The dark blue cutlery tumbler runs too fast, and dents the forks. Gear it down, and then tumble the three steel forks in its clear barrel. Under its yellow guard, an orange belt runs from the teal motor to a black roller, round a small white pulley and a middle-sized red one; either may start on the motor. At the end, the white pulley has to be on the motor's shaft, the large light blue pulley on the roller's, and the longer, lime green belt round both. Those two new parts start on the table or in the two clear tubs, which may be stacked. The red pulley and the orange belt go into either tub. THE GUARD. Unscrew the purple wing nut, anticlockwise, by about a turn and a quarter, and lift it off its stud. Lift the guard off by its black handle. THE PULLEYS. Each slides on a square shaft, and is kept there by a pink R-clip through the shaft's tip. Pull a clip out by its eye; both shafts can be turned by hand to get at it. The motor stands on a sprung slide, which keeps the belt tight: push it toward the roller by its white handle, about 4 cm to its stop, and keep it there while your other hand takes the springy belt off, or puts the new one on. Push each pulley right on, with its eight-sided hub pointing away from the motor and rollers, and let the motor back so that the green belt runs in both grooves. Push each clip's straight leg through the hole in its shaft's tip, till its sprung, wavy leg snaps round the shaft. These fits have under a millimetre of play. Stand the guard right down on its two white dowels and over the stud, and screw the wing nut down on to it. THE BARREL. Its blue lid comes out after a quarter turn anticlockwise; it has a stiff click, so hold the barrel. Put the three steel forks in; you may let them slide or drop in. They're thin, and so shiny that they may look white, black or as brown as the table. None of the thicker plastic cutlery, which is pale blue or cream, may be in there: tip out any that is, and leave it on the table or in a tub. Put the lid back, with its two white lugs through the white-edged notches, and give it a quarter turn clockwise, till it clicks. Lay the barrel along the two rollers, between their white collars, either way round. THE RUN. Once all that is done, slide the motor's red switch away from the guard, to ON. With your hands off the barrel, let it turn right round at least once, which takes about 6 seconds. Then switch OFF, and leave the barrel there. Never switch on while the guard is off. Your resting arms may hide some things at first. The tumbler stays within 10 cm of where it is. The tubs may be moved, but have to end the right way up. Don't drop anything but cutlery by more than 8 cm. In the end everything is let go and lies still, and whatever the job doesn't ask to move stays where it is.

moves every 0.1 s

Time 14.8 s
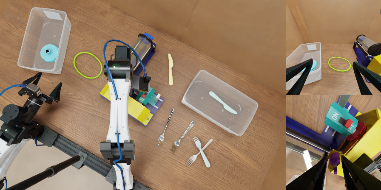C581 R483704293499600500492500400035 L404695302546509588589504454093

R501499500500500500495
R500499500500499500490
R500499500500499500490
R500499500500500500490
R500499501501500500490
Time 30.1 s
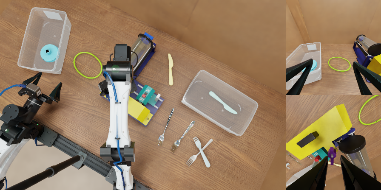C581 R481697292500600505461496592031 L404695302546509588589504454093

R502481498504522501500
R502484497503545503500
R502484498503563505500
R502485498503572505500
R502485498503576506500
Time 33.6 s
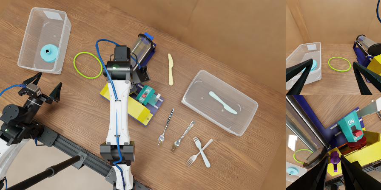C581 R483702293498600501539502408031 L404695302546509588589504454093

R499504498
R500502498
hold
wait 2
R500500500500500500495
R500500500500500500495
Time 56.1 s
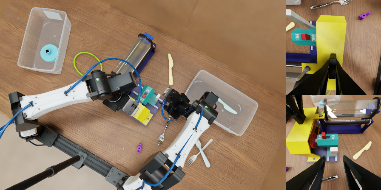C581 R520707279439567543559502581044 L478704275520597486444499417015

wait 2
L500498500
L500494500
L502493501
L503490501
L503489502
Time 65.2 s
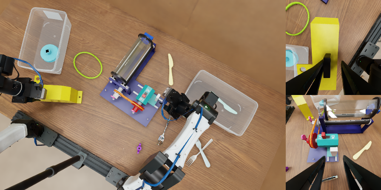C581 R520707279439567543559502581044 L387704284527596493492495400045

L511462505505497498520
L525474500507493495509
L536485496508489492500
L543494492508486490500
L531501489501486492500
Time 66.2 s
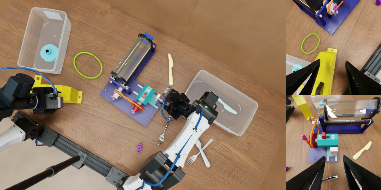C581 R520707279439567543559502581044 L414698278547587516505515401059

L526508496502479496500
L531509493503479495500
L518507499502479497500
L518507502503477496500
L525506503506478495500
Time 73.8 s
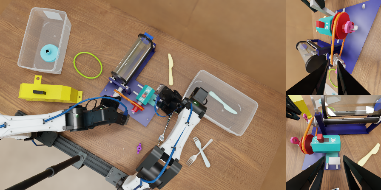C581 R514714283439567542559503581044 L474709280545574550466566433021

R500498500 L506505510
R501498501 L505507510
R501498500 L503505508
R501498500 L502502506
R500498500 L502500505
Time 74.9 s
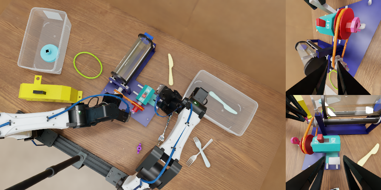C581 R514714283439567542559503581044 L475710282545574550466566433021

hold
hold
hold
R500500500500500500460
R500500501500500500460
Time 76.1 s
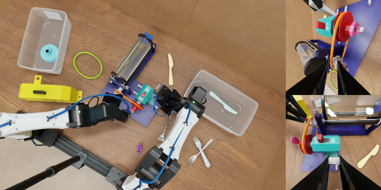C581 R513714284439567542558502581022 L475711282545574550465566433021

R481499512
R484500510
R484500510
R484499510
R483499511
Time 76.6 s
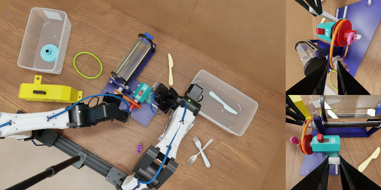C581 R510714286439567542558501581022 L475711282545574550465566433021

R483499511
R483500511
R485500510
R487499509
R489500507
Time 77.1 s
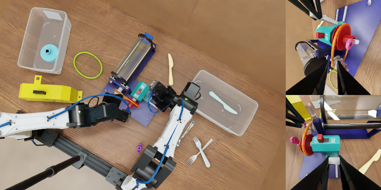C581 R508714288439567542558501581022 L475711282545574550465566433021

R489499507
R490500507
R490500507
R490500507
R490500507
R488499508
R485499509
R484499510
R483499510
R485500509
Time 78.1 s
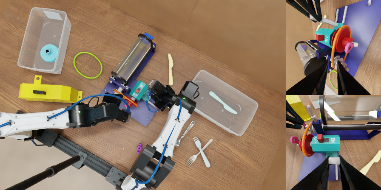C581 R507714289440568542558501581022 L475711282545574550465566433021

R486499508
R486499508
R486500508
R486499508
R486499508
R486499508
R486499508
R486500508 L502501501
R486500508 L503503503501501500500
R486499508 L504505504
R486499508 L503507504502501501500
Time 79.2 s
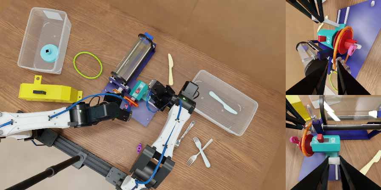C581 R507714289440568542558501581022 L477711284546573550467567434021

R486499508 L502508504
R486499508 L502509503
R486499508 L501509504
R486499508 L501510504
R486500508 L502509504
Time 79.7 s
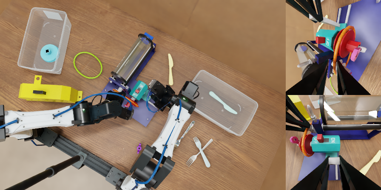C581 R507714289440568542558501581022 L478713285546572551467568434021

R486499508 L502508503
R486499508 L501506501
R486499508 L501503500
R486499508 L500502500
R486499508
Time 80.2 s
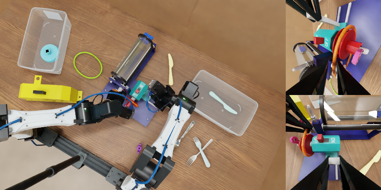C581 R507714289440568542558501581022 L479714286546573551466568435021

R486499508 L500502500
R486499508 L499502499
R486499508 L499502499
R486499508
R486499508
R486499508
R486500508
R486499508 L500501500500500501479
R486499508 L499501500500500501479
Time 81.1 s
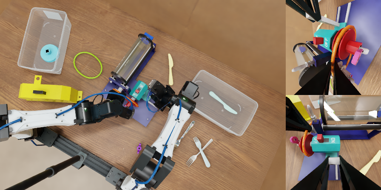C581 R507714289440568542558501581022 L479715286546573551465568435006

R486499508 L500501500500500501494
R486500508 L500500500500500500494
R486500508 L500500500500500500494
R486499508
R486500508
R486499508
R486500508
R486499508
R486499508
R486500508
R486500508
R486499508 L500498499501500501494
R486499508 L500496498501501502494
R486499508 L501493498502501502494
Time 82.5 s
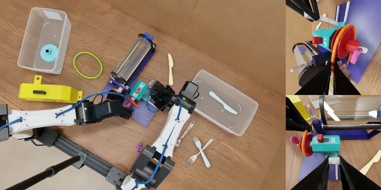C581 R507714289440568542558501581022 L478715286545574551464567435006

R486499508 L501492498502501502494
R486499508 L501491499503500502494
R486499508 L501490500504500502494
R486499508 L501492500504499501494
R486499508 L501494499503499501494
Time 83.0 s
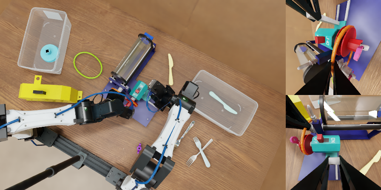C581 R507714289440568542558501581022 L478713286543575551462566436006

R486499508 L500496497503497500494
R486499508 L500496496502494500494
R486499508 L499496495502492499494
R486499508 L499496495502490498494
R486499508 L498496496502489497494
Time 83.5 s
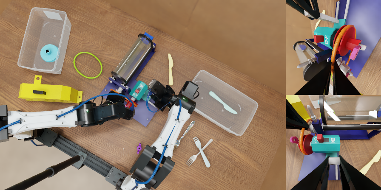C581 R507714289440568542558501581022 L477713285538575554463566434006

R486499508 L498496496501489497494
R486500508 L499496497501491497494
R486499508 L501496498502494497494
R486499508 L503496498502496497494
R486499508 L505496496502497498494
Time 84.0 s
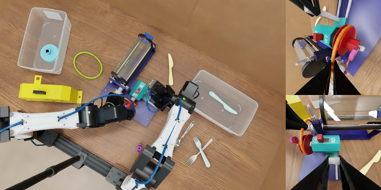C581 R507714289440568542558501581022 L477713284535575556468566432006

R486500508 L507496495502497498494
R486499508 L508496494502497498494
R486499508 L507496495502497498494
R486499508 L507496495502497498494
R486499508 L505496496502498498494
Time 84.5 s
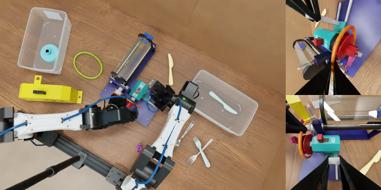C581 R507714289440568542558501581022 L479713283535575557468566432006

R486500508 L503496497502498498494
R486500508 L501496498502498498494
R486500508 L501496498502498498494
R486499508 L501496498502498498494
R486499508 L501496499502498498494
R486499508 L501497499
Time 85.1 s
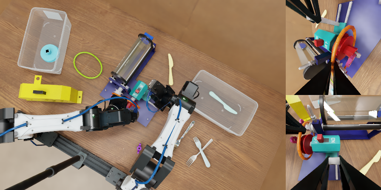C581 R507714289440568542558501581022 L480712282535574557469567432006

R486499508 L500498500
R486499508
R486499508
R486499508
R486499508
R486500508
R486499508
R486499508 L500499499500499500494
R486499508 L500497499
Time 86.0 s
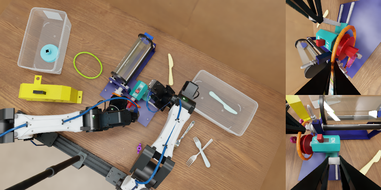C581 R507714289440568542558501581022 L480712282535573559471568433006

R486499508 L500497500
R486499508 L500497501
R486499508 L500497501500501500494
R486500508 L499497500501504500494
R486499508 L497497499501506500494
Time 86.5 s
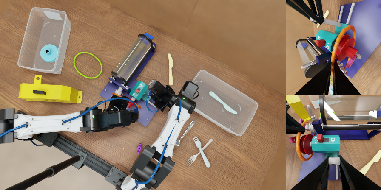C581 R507714289440568542558501581022 L481711282536572559472569433006

R486500508 L495499497501509501494
R486499508 L491501496500510503494
R486499508 L492500495499511503494
R486499508 L493500496499509502494
R486500508 L494500497499507502494
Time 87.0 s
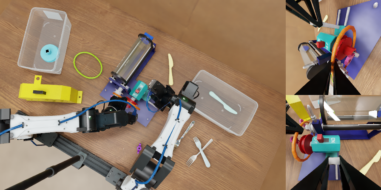C581 R507714289440568542558501581022 L480711281541571557466570437006

R486499508 L492500498499505502494
R486499508 L491499500498504501494
R486499508 L489498501498503501494
R486499508 L489497502498503500494
R486499508 L489497503
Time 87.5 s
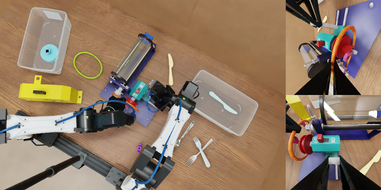C581 R507714289440568542558501581022 L479710280542572556465569437006

R486499508 L488498504
R486499508 L488498505
R486499508 L488499505
R486499508 L488499505
R486499508 L488499505
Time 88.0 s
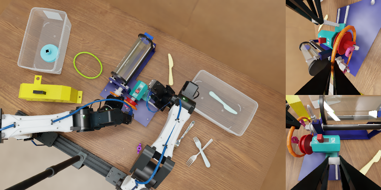C581 R507714289440568542558501581022 L477709281542572556465570437006

R486499508 L489499504
R486500508 L491500503
R486499508 L492502502
R486499508 L492503501499502502494
R486499508 L492503502
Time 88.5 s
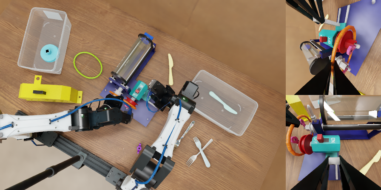C581 R507714289440568542558501581022 L476708282543571555465570437006

R486499508 L492503502
R486499508 L494501502
R486500508 L497500500
R486499508
R486499508
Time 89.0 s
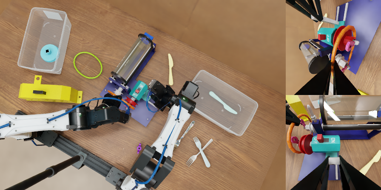C581 R507714289440568542558501581022 L474709282543572554463569437006

R486499508
R486500508
R486499508
R486499508 L499500496499500501494
R486499508 L499500491499502501494
R486499508 L498499488
R486499508 L497498487
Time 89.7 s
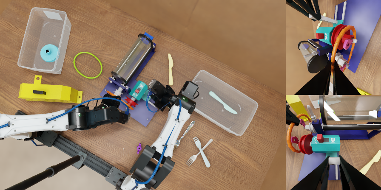C581 R507714289440568542558501581022 L473709282542573554462568437006

R486499508 L496499485
R486500508 L495500484
R486499508 L495500485
R486499508 L495500487
R486499508 L496499489
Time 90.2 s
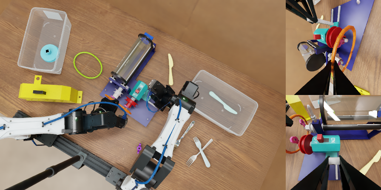C581 R507714289440568542558501581022 L471709277543574552460567438006

R486499508 L496499490
R486499508 L496499491
R486499508 L495499491
R486499508 L496499493
R486499508 L497499495
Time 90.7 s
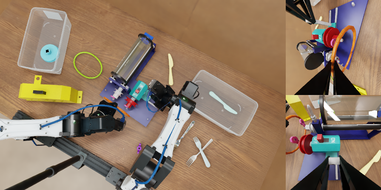C581 R507714289440568542558501581022 L470709274543574551460567437006

R486499508 L499498497
R486499508 L499499498
R486500508 L499498498
R486500508 L499498498
R486499508 L499499498
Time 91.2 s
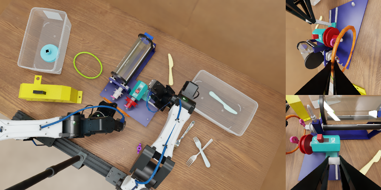C581 R507714289440568542558501581022 L469709274543574552460567437006

R486499508
R486500508
R486500508
R486499508
R486499508
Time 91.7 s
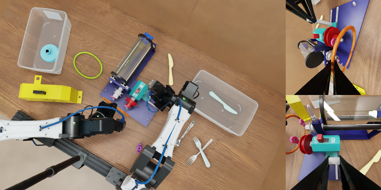C581 R507714289440568542558501581022 L469709274542573553461568438006

R486499508
R492499505 L494494493
R497499502 L487489486499499501494
R500500500 L487475493
R502499499 L491464505499496497494
R503499499 L497454514499495495494
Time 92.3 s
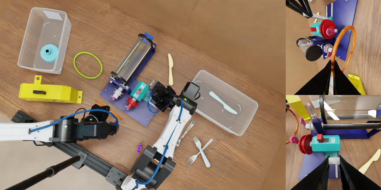C581 R508714288440568543559501581022 L461704271537576553457565437006

R502499501 L505457513499496493494
R502499501 L504456516499495493494
R502499500 L499457517499496496494
R503499500 L498451518498496495494
L502459514498497494494
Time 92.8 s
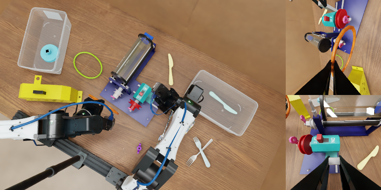C581 R512714285441569543560501580022 L459689276536576555461565435006

R500499502 L500462516498497494494
R500499502500499503490 L494465520497497497494
R501499501501499503490 L490462524497496497494
R499499503501499503490 L496466518497498495494
R499499502501499503490 L493472520497498495494
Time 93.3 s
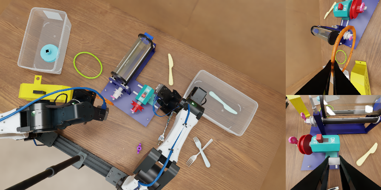C581 R514714284442569543560501580022 L454678283532576556468565431006

R500499502501499504490 L487479525497497497494
R501499501501498504490 L481479531496496498494
R500499502501498504490 L488480523497498497494
R499499503501498504490 L489483523497499497494
R498499503501498504490 L485488526497498498494
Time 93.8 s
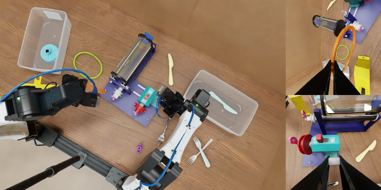C581 R517714281442570543560501580022 L445674294527578556474562426006

R499499502501498504490 L479490532497497498494
R498499503501498504490 L487490523498499498494
R498499503502498504490 L487491523497500498494
R501499501501499504490 L485492526497499498494
R503499500502499504490 L480492533497497498494
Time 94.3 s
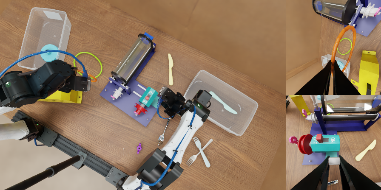C581 R518714281442570542559501580022 L435674306520580556481559422006

R502499500502499504490 L487491524498499497494
R502499500502499504490 L488491524498500497494
R502499500502499504490 L486491527497499497494
R502499500502499504490 L481490534497498498494
R502499500501499504490 L489492526498500498494
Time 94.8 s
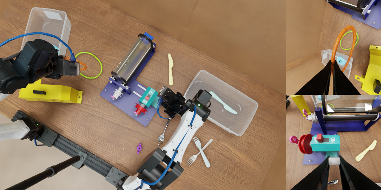C581 R518714281441570541559501581022 L425672317515581556489558419006

R502499500501500504490 L490498527497500499494
R502499501502500504490 L487499530496499499494
R502499500501500504490 L481498537496497499494
R502499501501500504490 L489498529497500499494
R502499501501501504523 L489498529497500498494
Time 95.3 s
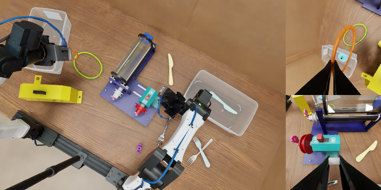C581 R518714281440569541558502582024 L416672327510584554495555416006

R502499501502501503523 L486497531497500498494
R502500501502501502518 L480497538497498498494
R501504502 L487498529
R499506502 L488499530497500498494
R499506501 L485498532497499498494
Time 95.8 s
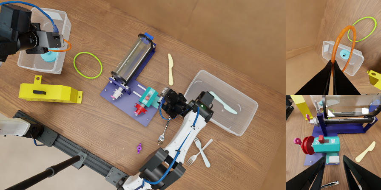C581 R518712280438565544559502581043 L408672338506585552501552414006

R500506500 L479498540498497498494
R500506499 L485500531498498498494
R500506499 L485501530498499498494
R499505499 L483499533497498498494
R499504499 L477499540498497498494
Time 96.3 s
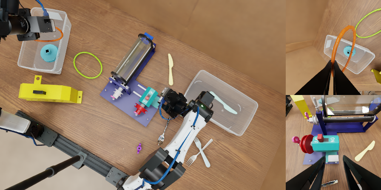C581 R519713280439567543559502581043 L398671349501587549509549413006

R498503499 L484502533498498498494
R501496498 L484506531498499498494
R503488496 L482506533498498498494
R507482496 L475508539497496498494
R508483498 L481510531497498498494
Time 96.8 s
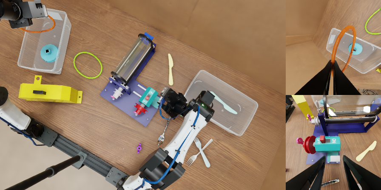C581 R519710280438567541558504581043 L389673361496589546516546413006

R509483498 L484518530498499498494
R511481495 L485523528498499498494
R514478494 L481529532497498498494
R512483496 L485525527498499498494
R509491498 L487529526498499498494
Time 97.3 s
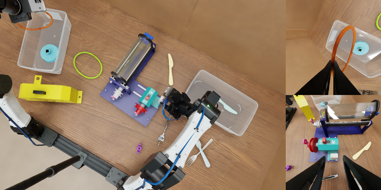C581 R521704279439567542558503581043 L383681369492591541521542412006

R506496498 L488530525498500498494
R505497498 L486538527497499498494
R505497498 L488534522497499498494
R505496498 L492533519497500498494
R504497498 L495532517498501498494
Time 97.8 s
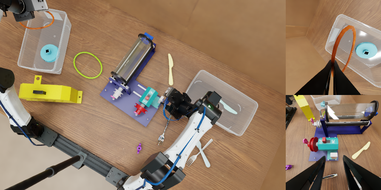C581 R522703278439567542558502581043 L380690376491591540523541412006

R503498499 L498540517497502498494
L500550515494502498494
L500555513493502498494
L500554513494502498494
L500548511495502498494
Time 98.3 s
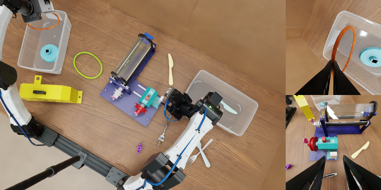C581 R522703278439567542558502581043 L380703381491592539523540411006

L500543510495502498494
L499534506496502498494
L500533506496502498494
L500531506497502498494
L500531506497502498494
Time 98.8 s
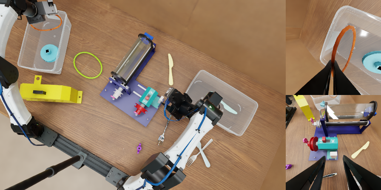C581 R522703278439567542558502581043 L380709383491592539523540411006

L500530503496502498494
L499529503496502498494
L500528504496502498494
L500529504496502498494
L500530505496502498494
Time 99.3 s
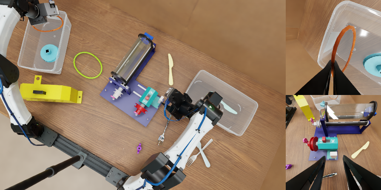C581 R522703278439567542558502581043 L380713384491592538523539411006

L500530504496502498494
L500527503497502498494
L500524502497502498494
L500521501496502498494
L500518502497502498494
